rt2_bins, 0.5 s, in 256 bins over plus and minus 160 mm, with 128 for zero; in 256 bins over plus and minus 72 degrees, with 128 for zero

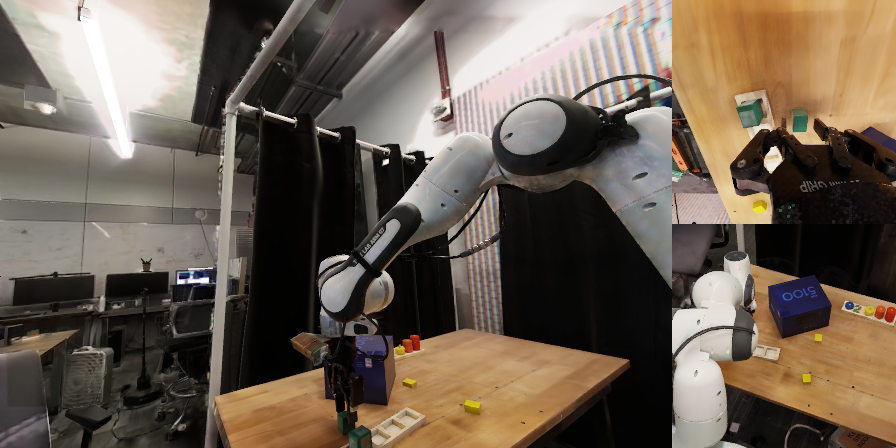R 539 243 37, -2 -1 -100, 100 5 -2, 49. Camera -59 514 366, 90 -41 14, -41 -91 -5

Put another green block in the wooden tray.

0 128 128 129 128 128 128 228
